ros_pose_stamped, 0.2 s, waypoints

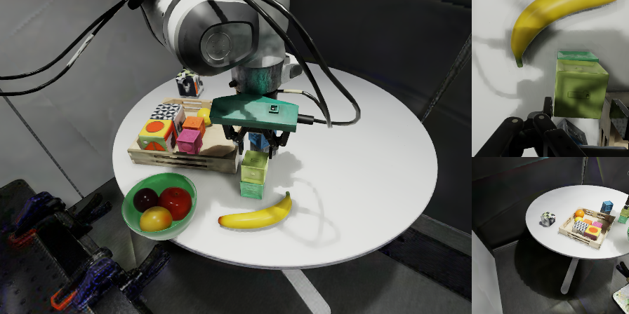R 551 -191 122, 2 1 -100, -41 91 0, 62. Camera 214 -417 498, 55 47 -69, 62 -79 -4
pose: {position: {x: 0.5510, y: -0.1913, z: 0.1219}, orientation: {x: -0.211, y: 0.977, z: 0.002, w: 0.011}}
gripper: {position: 0.0625}

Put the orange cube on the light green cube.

pose: {position: {x: 0.5509, y: -0.1362, z: 0.1502}, orientation: {x: -0.207, y: 0.978, z: 0.004, w: 0.000}}
gripper: {position: 0.0624}
